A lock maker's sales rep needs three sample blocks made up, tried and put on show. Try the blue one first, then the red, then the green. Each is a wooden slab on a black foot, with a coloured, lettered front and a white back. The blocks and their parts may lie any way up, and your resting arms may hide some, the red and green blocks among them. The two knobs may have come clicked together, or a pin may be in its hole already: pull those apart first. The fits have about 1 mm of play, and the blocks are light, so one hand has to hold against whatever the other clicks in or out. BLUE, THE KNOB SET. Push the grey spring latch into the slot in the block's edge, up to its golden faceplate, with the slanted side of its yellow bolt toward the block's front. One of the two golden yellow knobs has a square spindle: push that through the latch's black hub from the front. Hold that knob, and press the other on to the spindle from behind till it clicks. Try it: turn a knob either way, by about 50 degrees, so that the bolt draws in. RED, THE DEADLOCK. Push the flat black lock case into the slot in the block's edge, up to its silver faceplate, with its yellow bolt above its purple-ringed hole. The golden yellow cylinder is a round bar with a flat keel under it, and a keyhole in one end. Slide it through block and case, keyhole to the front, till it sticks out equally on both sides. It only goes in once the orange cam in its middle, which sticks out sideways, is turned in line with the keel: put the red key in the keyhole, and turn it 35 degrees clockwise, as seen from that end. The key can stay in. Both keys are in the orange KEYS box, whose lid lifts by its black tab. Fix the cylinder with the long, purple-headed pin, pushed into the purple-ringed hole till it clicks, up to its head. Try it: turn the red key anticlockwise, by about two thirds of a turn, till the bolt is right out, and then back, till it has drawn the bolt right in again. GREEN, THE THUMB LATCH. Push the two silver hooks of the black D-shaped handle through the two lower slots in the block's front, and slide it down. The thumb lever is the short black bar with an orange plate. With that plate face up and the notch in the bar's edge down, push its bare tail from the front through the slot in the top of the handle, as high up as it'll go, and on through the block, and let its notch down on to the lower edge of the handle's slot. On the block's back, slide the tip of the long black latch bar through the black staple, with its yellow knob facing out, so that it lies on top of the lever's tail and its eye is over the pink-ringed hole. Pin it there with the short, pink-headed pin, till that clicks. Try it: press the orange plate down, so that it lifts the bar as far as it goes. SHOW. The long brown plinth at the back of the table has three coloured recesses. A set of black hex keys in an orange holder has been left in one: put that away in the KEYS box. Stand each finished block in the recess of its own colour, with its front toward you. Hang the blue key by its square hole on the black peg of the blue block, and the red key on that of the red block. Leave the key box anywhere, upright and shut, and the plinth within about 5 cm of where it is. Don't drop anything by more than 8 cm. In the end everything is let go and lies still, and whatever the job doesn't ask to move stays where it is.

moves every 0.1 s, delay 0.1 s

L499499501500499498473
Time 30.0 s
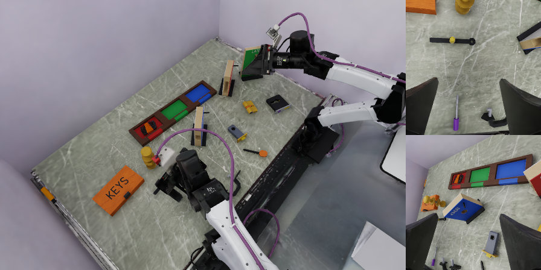C557 R541668431409527533542561567090 L481697337450566556558477578090

L498497502500497495473
L497494506499494489481
L495488510500491485500
L493480515502489482500
L492479517503488480500
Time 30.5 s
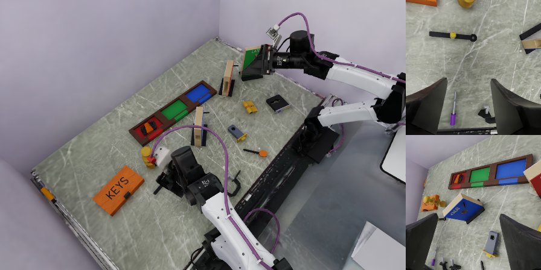C557 R541668431409527533542561567090 L480698337454573551551475582063

L493482515503486478500
L493483516502486477500
L494486516502485476500
L493487515501485476500
L492488514501484476500
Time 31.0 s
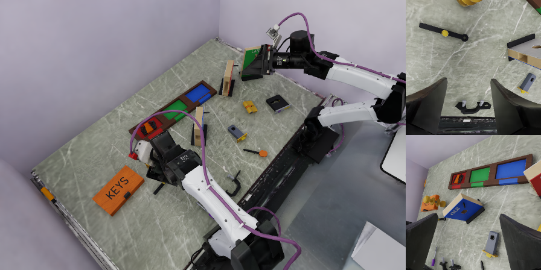C557 R541668431409527533542561567090 L475694343467584543528465589063

L492488514501484477500
L491489514501484477500
L490491514501484477500
L489492513501483477500
L488493512501483477500
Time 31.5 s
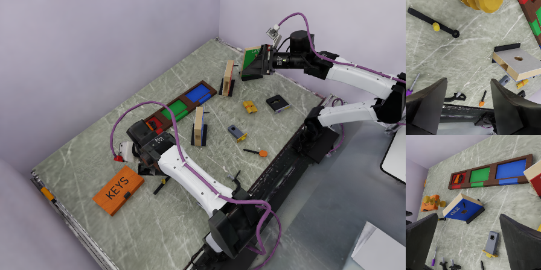C557 R541668431409527533542561567090 L470692349482591537499462593063

L488493512500482477500
L487493512500482477500
L486495511500482477500
L486496510500482476500
L485497508499481476500
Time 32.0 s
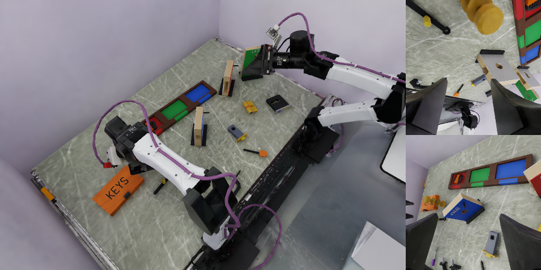C557 R541668431409527533542561567090 L462693354498594534470467590063

L485497508499481476500
L485499508499481476500
L486499507499481476500
L485503506499481476500
L486505505499482477500
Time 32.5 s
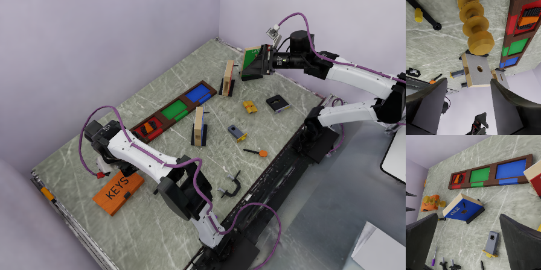C557 R541668431409527533542561567090 L454695357514593534444479580063

L491503503499486482500
L495503502499488484500
L497502502500490487500
L496501502500491488500
L495503501500492489500
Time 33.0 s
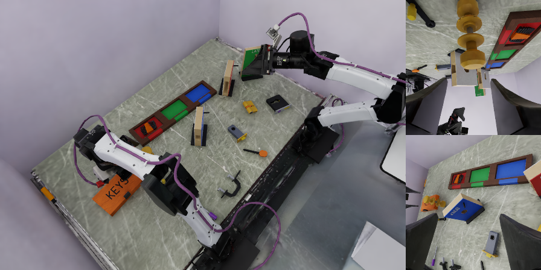C557 R541668431409527533542561567090 L449700358524591535430491571063

L496502501500493490500
L498499501501495492500
L499498501501495493500
L498498501501495493500
L497500501500495492500
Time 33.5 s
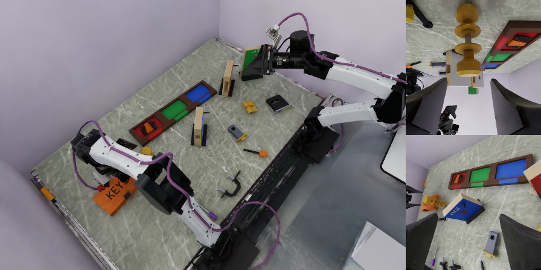C557 R541668431409527533542561567090 L447703358527589536425496566063

L498500501500496493500
L500498501500497494500
L502495500501497495500
L503493500501498495500
L503493500501498496500
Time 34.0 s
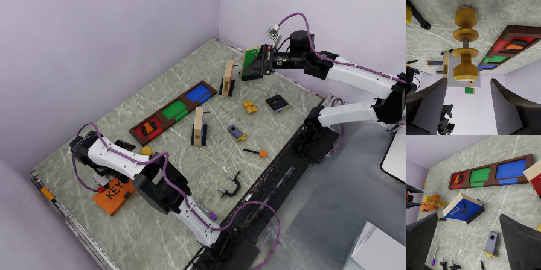C557 R541668431409527533542561567090 L446705359529589536423499564063

L503494500501498496500
L502495500501498496500
L502496500
L501497500
hold
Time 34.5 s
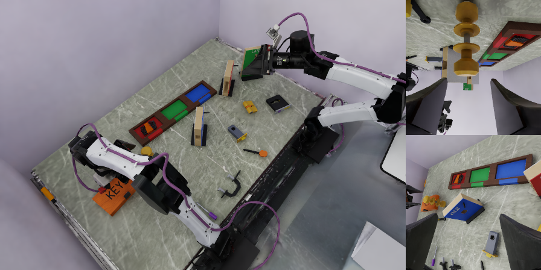C557 R541668431409527533542561567090 L446703359531587538422500563063

hold
hold
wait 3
L502503503500501501492
L505506505499501501492
L508511509499500501494
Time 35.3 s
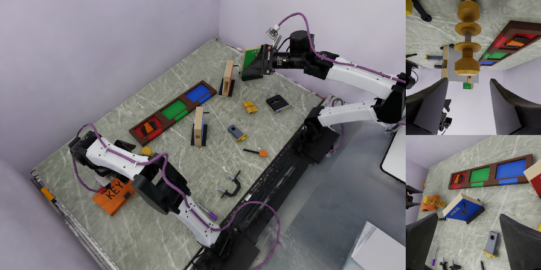C557 R541668431409527533542561567090 L446703359532587538422501562059

L510515510
L513517511
L511514510
L508509509
L507507507501500503500
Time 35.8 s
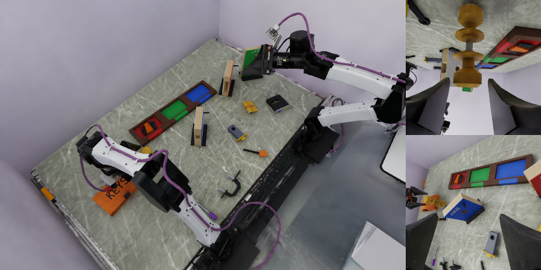C557 R541668431409527533542561567090 L449708362534587537421504562056

L507505506501500503500
L507504506501500503500
L507502507501500503500
L507500506501500504500
L506498504501500503500
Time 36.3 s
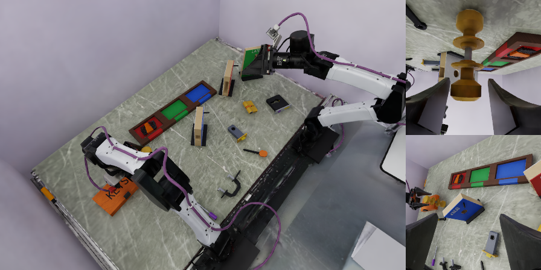C557 R541668431409527533542561567090 L450712363533587537421505561056

L506496503501501503500
L504494502501501504500
L504494501501501504500
L504493501501501504500
L505494501501501503500
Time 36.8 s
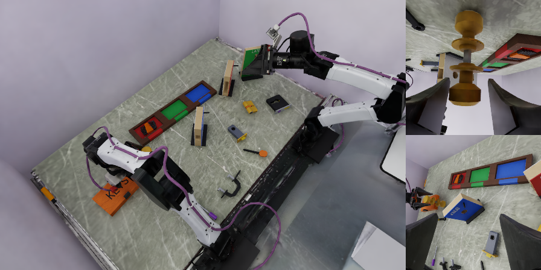C557 R541668431409527533542561567090 L451713364533587537420505560056

L504493501501501503500
L502495500
L500498499
L500501499
L499503498
